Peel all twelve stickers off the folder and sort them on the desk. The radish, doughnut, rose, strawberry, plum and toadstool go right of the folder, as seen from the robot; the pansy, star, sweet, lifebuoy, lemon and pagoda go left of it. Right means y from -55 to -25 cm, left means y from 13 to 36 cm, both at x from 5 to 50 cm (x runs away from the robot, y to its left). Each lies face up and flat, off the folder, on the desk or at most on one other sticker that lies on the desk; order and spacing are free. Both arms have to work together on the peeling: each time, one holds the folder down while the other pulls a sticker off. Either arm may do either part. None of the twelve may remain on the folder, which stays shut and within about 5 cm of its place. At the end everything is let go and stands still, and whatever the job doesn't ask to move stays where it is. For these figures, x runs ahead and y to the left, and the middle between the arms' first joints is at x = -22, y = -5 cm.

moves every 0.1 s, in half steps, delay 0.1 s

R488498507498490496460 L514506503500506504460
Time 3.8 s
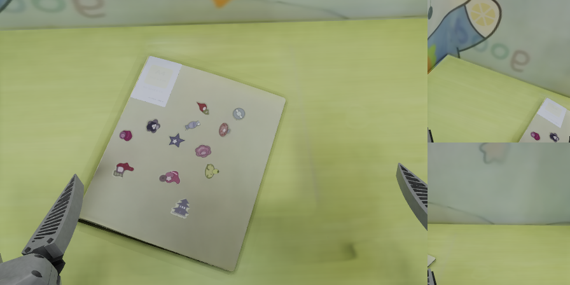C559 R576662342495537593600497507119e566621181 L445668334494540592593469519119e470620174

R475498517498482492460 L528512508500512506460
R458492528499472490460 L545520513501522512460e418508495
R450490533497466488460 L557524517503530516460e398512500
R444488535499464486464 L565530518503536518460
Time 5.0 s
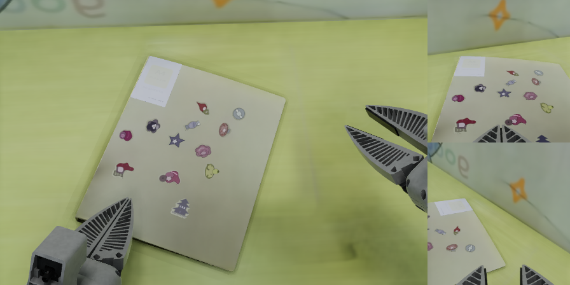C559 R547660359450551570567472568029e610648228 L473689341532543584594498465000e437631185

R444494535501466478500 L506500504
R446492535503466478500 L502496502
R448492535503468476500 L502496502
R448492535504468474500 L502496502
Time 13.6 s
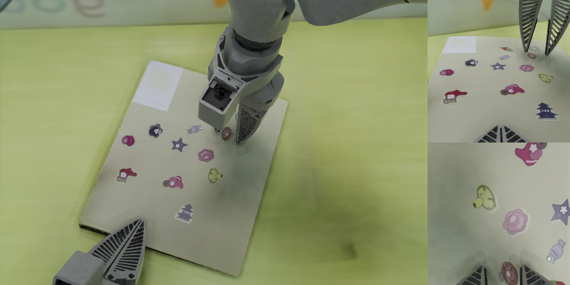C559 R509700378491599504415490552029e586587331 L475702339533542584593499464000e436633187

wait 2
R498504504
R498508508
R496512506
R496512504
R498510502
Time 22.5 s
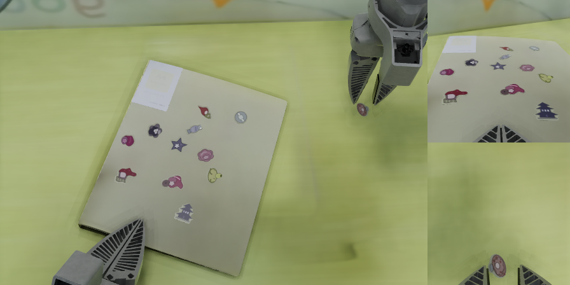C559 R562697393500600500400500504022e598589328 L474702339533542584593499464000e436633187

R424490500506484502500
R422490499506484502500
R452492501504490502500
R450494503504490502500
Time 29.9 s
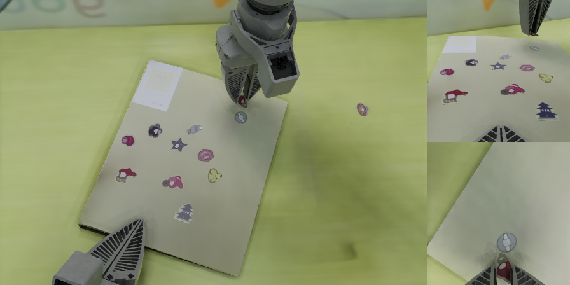C559 R516696394492599511405496469013e576593332 L474702339533542584593499464000e436633187

R567502514500512498500
R583504519500514496500
R557502513500510496500e524508495
R555504511498510498500e524510495
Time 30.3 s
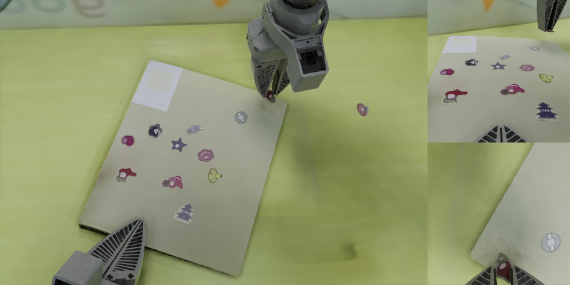C559 R527696398494599512403497476013e583593331 L474702339533542584593499464000e436633187

R570512510498510498500
R583512515498512496500
R558510507498508496500
R558510509500508498500
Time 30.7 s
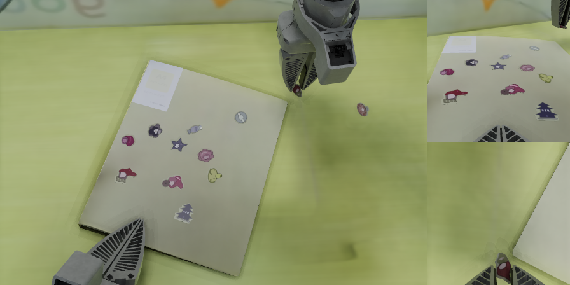C559 R539697400496599511402497483013e588594330 L474702339533542584593499464000e436633187

R570512510500512498500
R583514513498514496500
R558512509498510496500
R558518507500508498500
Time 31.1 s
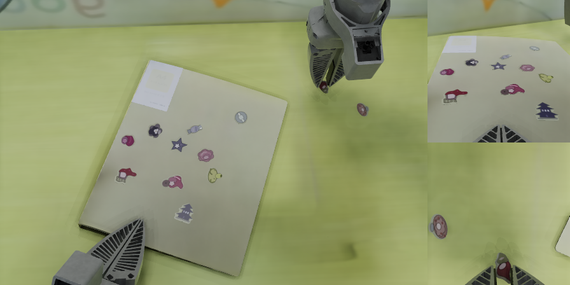C559 R550698402497599511401498490013e592594329 L474702339533542584593499464000e436633187

R568522510500510498500
R576524510498512496500e510522493
R550518505498508496500e502518496
R534526498498506498500
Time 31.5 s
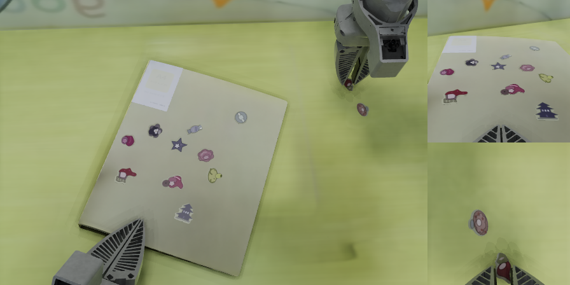C559 R561701405499599511400499496013e594596328 L474702339533542584593499464000e436633187

R532530500
R526526500
R516514497498502498511
R508506496498502498511
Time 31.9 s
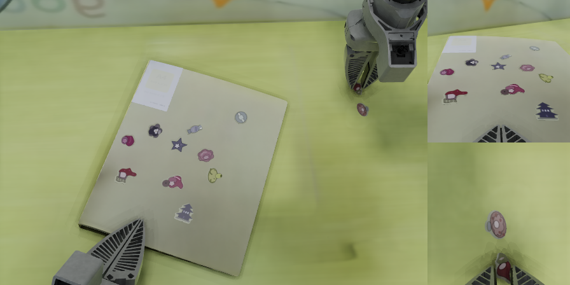C559 R565704405499599511400499498014e594598328 L474702339533542584593499464000e436633187

R506498494498500498507
R506490494
R506474496
R506460498
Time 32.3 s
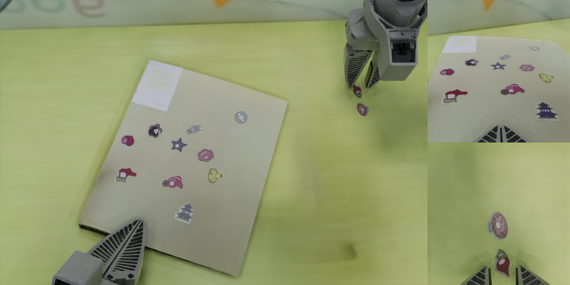C559 R565701405499600510400500498022e593597328 L474702339533542584593499464000e436633187

R506472500
R506490502
hold
hold
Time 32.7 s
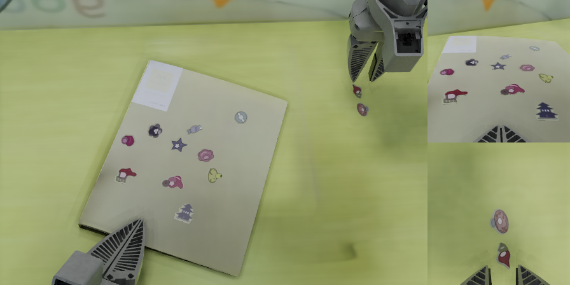C559 R565698405500600510400500498022e595595328 L474702339533542584593499464000e436633187

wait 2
R481496489500504500514
R461492478500506502514
R447490473500508502507
R442490471500512502500
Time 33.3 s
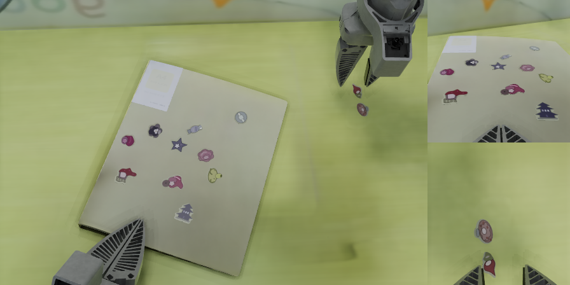C559 R560697401499600509400499501034e597595328 L474702339533542584593499464000e436633187

R442492471498512502500
R442494471498510502500
R438494468500510502500
R434494466500510504500
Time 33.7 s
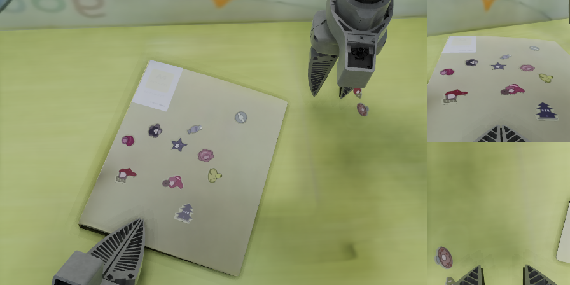C559 R546696394498600508400498509035e598594327 L474702339533542584593499464000e436633187

R438496468498512504500
R438498468498512502500
R436500464498512502500
R434502462498510504500e483482509
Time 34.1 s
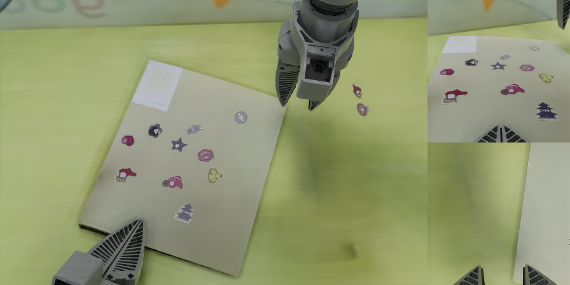C559 R533695387497600507402496518035e597593328 L474702339533542584593499464000e436633187

R434504462498510502500e477480511
R434496470500510502500
R434502466498512502500
R436506464498512502500
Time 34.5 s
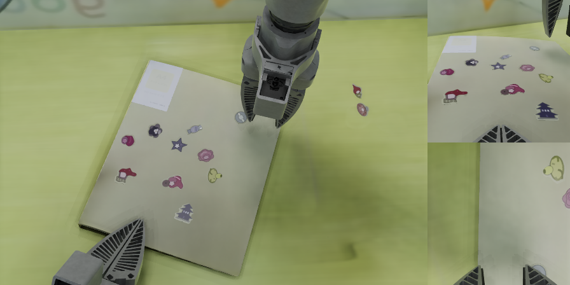C559 R520695380495600506403494525035e593591329 L474702339533542584593499464000e436633187

R434510462498510502500e465490510
R438512462496510502500e463488510
R445508475498508502500
R457510479500506502500
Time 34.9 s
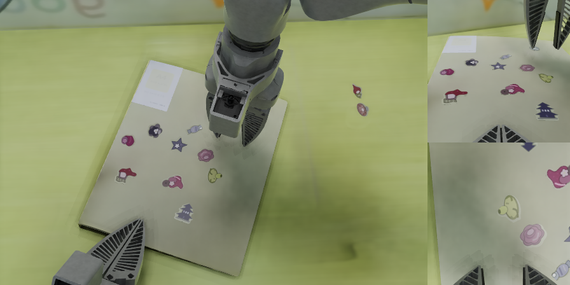C559 R509696374494600504405493532035e587590331 L474702339533542584593499464000e436633187

R465512480500506502500
R475508483
R481512487498504500500e482488503
R483516489e482486505
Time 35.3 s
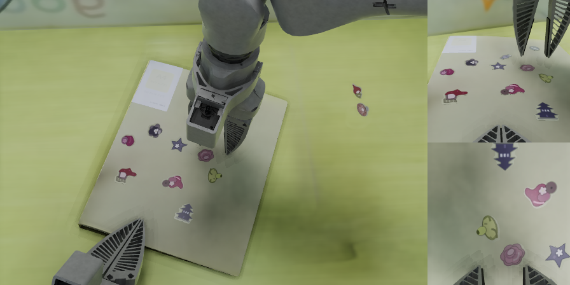C559 R503698371493600504407493535035e583591332 L474702339533542584593499464000e436633187

R486510499
R490508497
R494510496500502502500
R496512496
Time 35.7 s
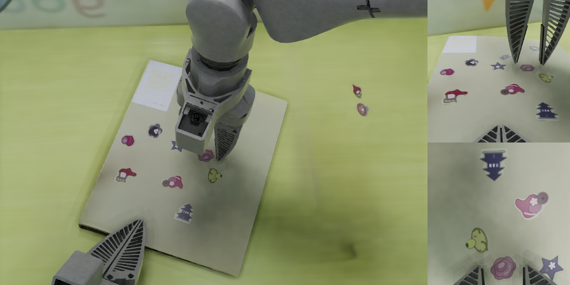C559 R500700370493600504407492535035e580589332 L474702339533542584593499464000e436633187

R500514496e492494502
R502514498e490492501
R498506502
R500508500
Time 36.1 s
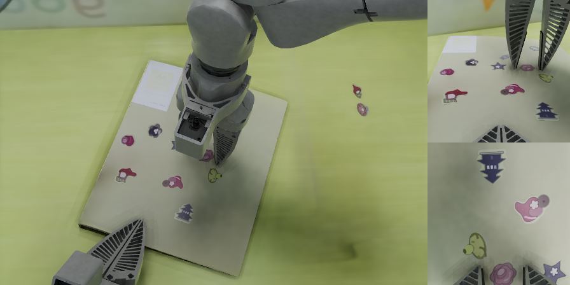C559 R500702369492600504407492536035e580589332 L474702339533542584593499464000e436633187

R502506500
R502506498
R502506496
R502506496
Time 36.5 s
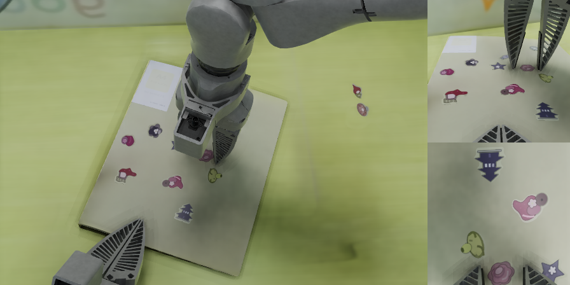C559 R499702370492600504407491536035e579589332 L474702339533542584593499464000e436633187

R502506496
R502504496
R502504498
R502504498
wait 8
R502502498500500498495
R502502498500500498495
R500502498498500500495
R502500500500502500493
R502498500500502500495
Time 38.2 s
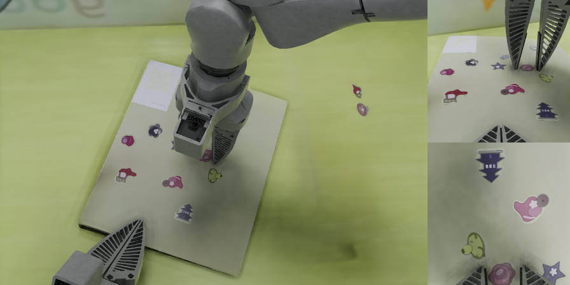C559 R499702370493600504407492536028e579589332 L474702339533542584593499464000e436633187

R502498498500500500493
R502496500500500500493
R502496500500500500495
R502496500500500498495
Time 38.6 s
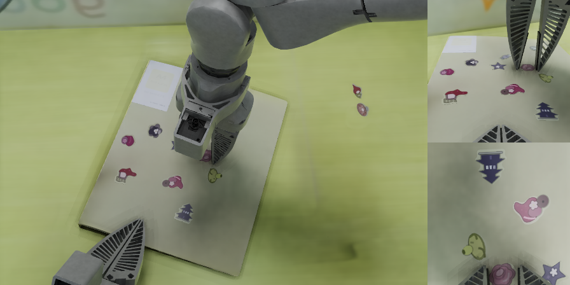C559 R499702369492600504407492536025e580589332 L474702339533542584593499464000e436633187

R502490500500500498507
R504484500
R504472502
R504462504
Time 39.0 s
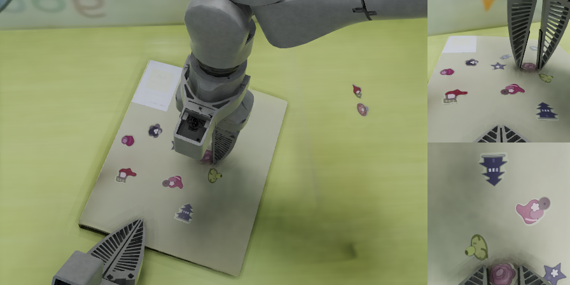C559 R500701369493600503407493536025e580588332 L474702339533542584593499464000e436633187

R500472506
R500486506
R500492504
R500492504
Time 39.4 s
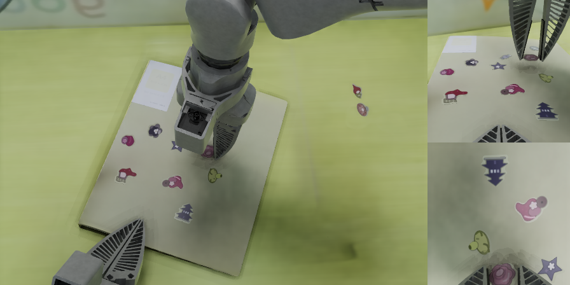C559 R500698369493600504407493536025e580586332 L474702339533542584593499464000e436633187

R500492504
R498494502
R498496502
hold
hold
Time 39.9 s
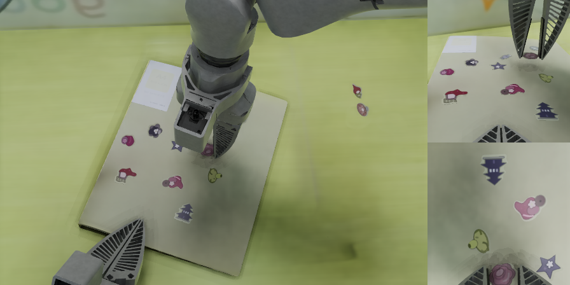C559 R500697369493600504407492536025e581585332 L474702339533542584593499464000e436633187

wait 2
R526498506
R552498509
R569500514498498498500
R573500518
R577502519500496498500
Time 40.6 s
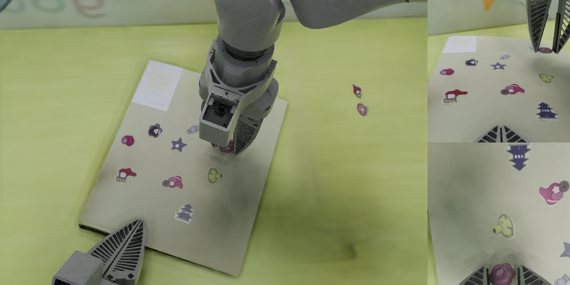C559 R511696371494600502407493536025e588584331 L474702339533542584593499464000e436633187

R551502511
R549502511500498498500
R563504514500496498500
R575504516498496498500
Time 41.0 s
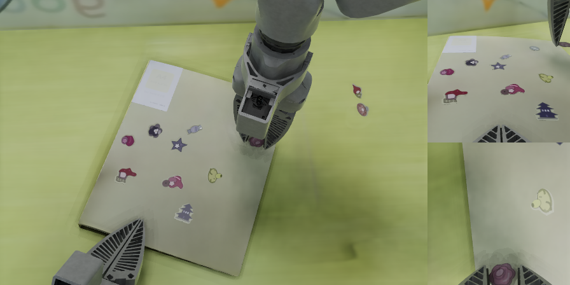C559 R523697373495600502406495534025e595583329 L474702339533542584593499464000e436633187

R551502511
R553504513500498498500
R567506514
R577506517500498496500
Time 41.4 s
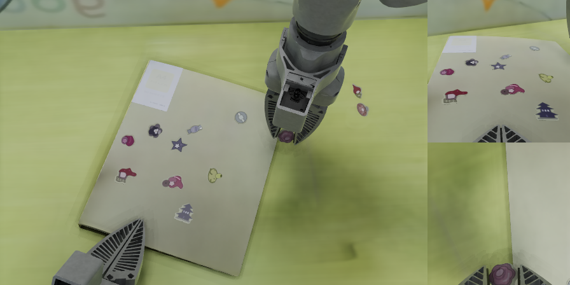C559 R533697375496600501406496533025e601582327 L474702339533542584593499464000e436633187

R553504511
R553506511500498498500
R567510514500496498500
R577512515498496498500
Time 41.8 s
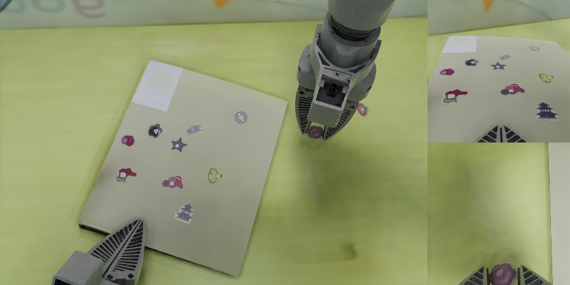C559 R547698378498600501405498531025e606582324 L474702339533542584593499464000e436633187

R552508509
R552512509
R564520510500498496500
R572524510
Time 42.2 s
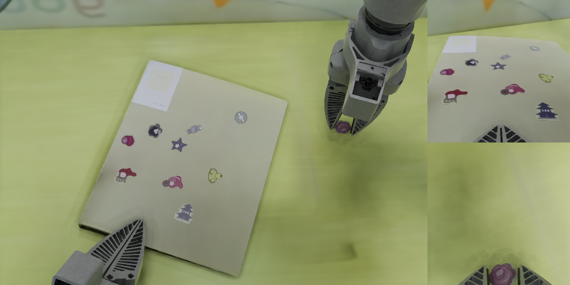C559 R558699381499600501405499530025e610583322 L474702339533542584593499464000e436633187

R544516503498498498500
R532524500
R528532500
R524528497
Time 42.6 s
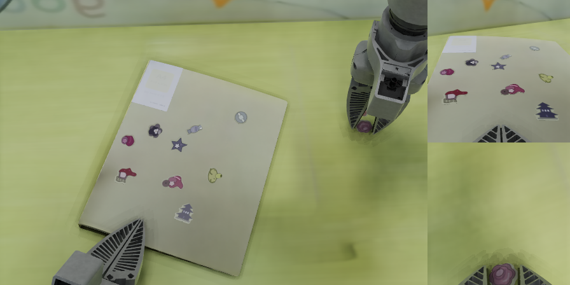C559 R565703382500600500404500529025e611585321 L474702339533542584593499464000e436633187

R512514495498498498514
R506506496498498498511
R504496496498498500506
R504490494
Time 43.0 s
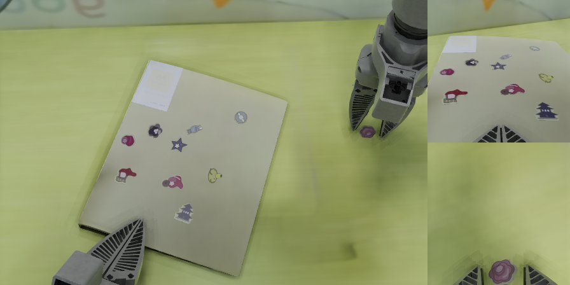C559 R566704382500600500404500529036e612585321 L474702339533542584593499464000e436633187

R504472496
R502460498
R502472500
R500490500
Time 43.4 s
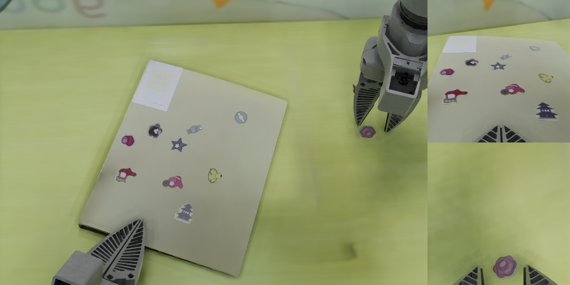C559 R567698382500600499404500529036e612583321 L474702339533542584593499464000e436633187

hold
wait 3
R479496491500498500507
R457492483502498500507
R439492482
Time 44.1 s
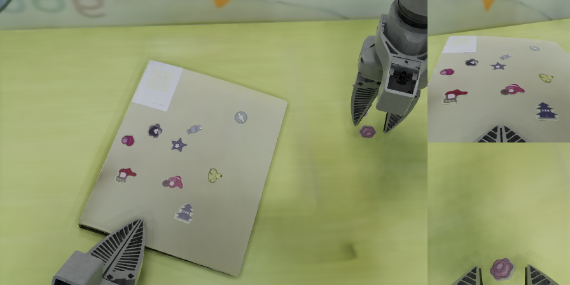C559 R563697380500600499404500528041e612582321 L474702339533542584593499464000e436633187

R433492482
R437492482502498500500
R435494480
R431496480502498502500
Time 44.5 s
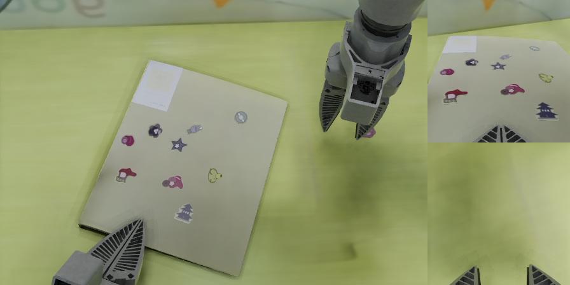C559 R552696377500600500404500527042e609581323 L474702339533542584593499464000e436633187

R431496480
R431498478502496500500
R431500476
R431502476
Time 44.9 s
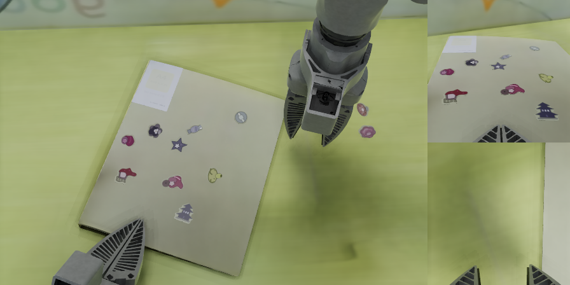C559 R538695373499600502403498526042e604580326 L474702339533542584593499464000e436633187

R431504476500498502500
R431504474
R431504474500496500500
R431506474
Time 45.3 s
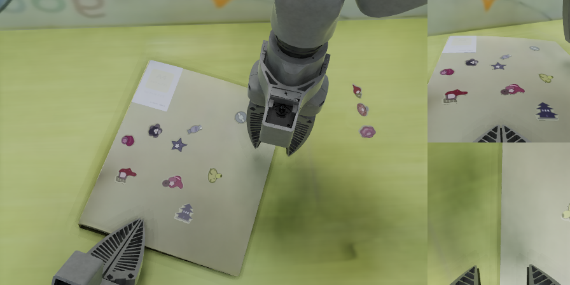C559 R524694368498600502403497524042e597580329 L474702339533542584593499464000e436633187

R429508474502498500500
R431508476502498502500
R431508474
R429510474500498502500e443502511
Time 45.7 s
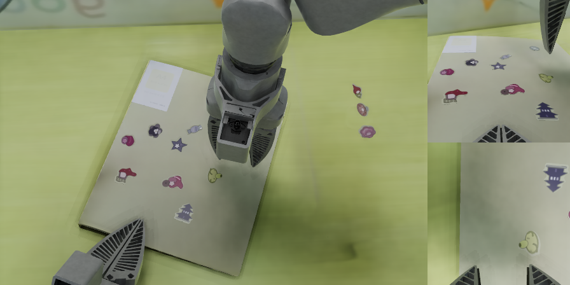C559 R508695363497600503403496522042e586581331 L474702339533542584593499464000e436633187

R431512476e441502509
R437512482502496500500
R443514485
R451514483
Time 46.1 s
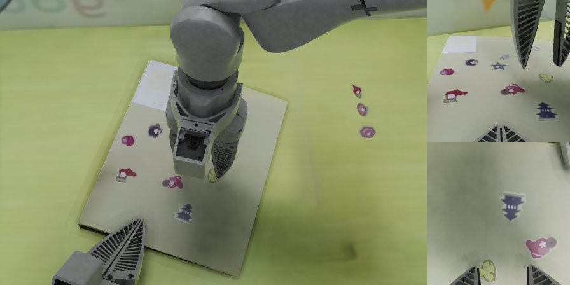C559 R497696359496600503402496521042e578582333 L474702339533542584593499464000e436633187

R461512486
R475510490
R482512493
R484514493502500500500e484498499
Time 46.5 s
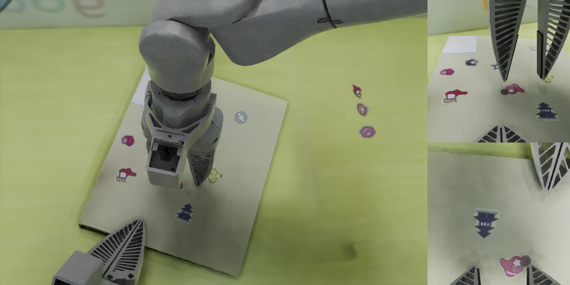C559 R490698357496600503402496520042e571584333 L474702339533542584593499464000e436633187

R486516493e484496499
R490512499
R490510501
R494508500
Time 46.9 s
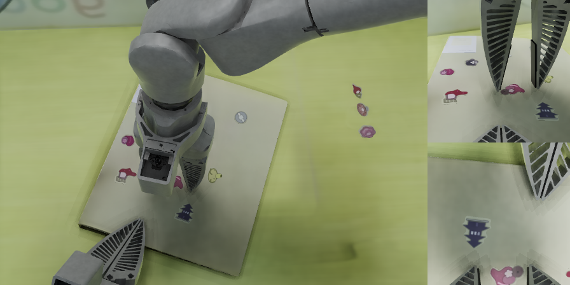C559 R487700356496600504402495520042e569584333 L474702339533542584593499464000e436633187

R496512498
R498514500
R500514500
R502512502
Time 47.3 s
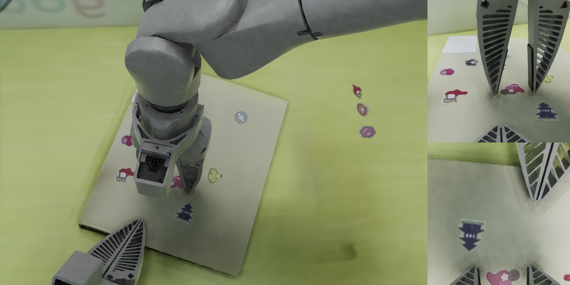C559 R487701356496600504402495520042e568585333 L474702339533542584593499464000e436633187

R502510502
R502508502
R502506502
R502506502
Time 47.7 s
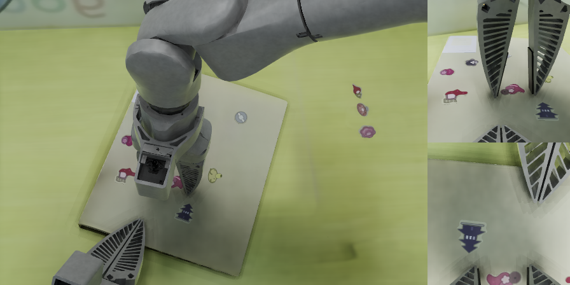C559 R487702356496600504402495520042e568585333 L474702339533542584593499464000e436633187

R502506504
R500504502
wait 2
R500502502500498500495
R500502502500498500495
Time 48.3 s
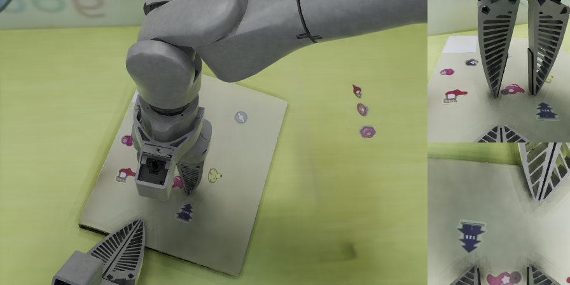C559 R487702356496600504402495520041e568585333 L474702339533542584593499464000e436633187

R502502502500500500493
R502502500500500500493
R502502500500500500493
R502502500500500500493
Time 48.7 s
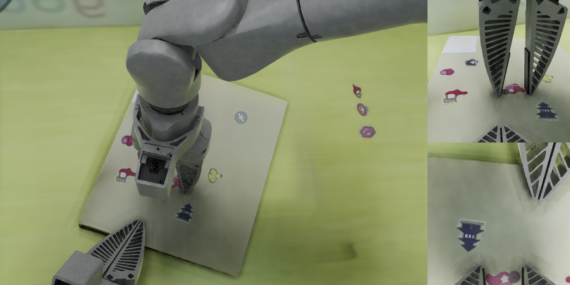C559 R487702356496600504402495520032e568585333 L474702339533542584593499464000e436633187

R500502500500500500495
R500502500500500500495
R502494500500500500507
R502488500
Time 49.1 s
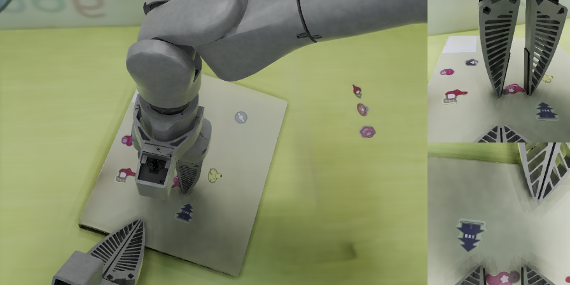C559 R487702356496600504402495520031e568585333 L474702339533542584593499464000e436633187

R502476498
R502464500
R500472502
R500486502
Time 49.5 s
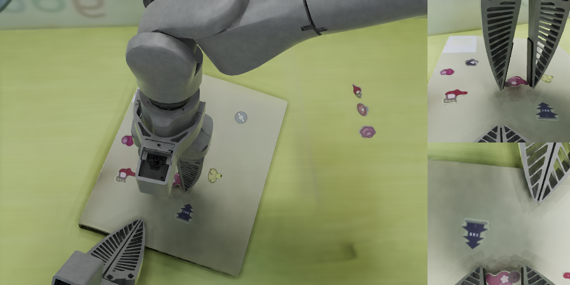C559 R487698356496600504402495519031e569583333 L474702339533542584593499464000e436633187

R498494498
R498494500
R498494500
R498496500
hold
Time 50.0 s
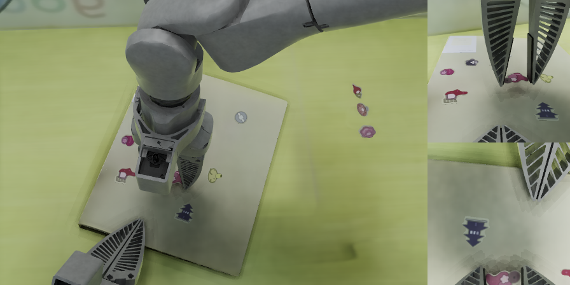C559 R487698356496600504402495520031e569582333 L474702339533542584593499464000e436633187

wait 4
R522498499
R544498501
R564500506
R572500508500500498500
